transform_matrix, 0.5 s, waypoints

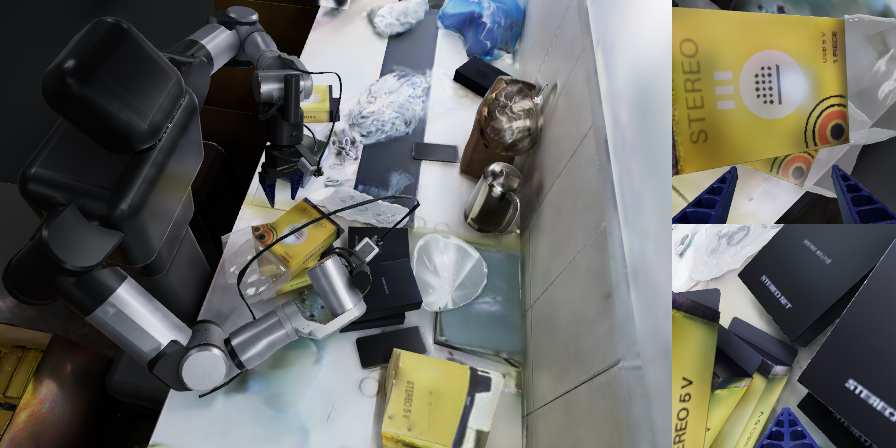R 396 47 147, -4 63 -78, 82 -42 -39, 0. L 222 161 234, 7 -49 -87, -55 -75 37, 64. Camera 491 -474 1159, -11 54 -84, 98 21 0
right matrix: 0.574 0.817 -0.044 0.396 0.653 -0.425 0.627 0.047 0.494 -0.389 -0.777 0.147; gripper: 0.000
left matrix: 0.835 -0.545 0.073 0.222 -0.447 -0.750 -0.486 0.161 0.320 0.373 -0.871 0.234; gripper: 0.064

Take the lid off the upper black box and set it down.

right matrix: 0.668 0.731 0.140 0.458 0.487 -0.571 0.661 0.013 0.563 -0.373 -0.738 0.134
left matrix: 0.715 -0.688 0.123 0.293 -0.592 -0.689 -0.417 0.151 0.372 0.225 -0.901 0.240; gripper: 0.077
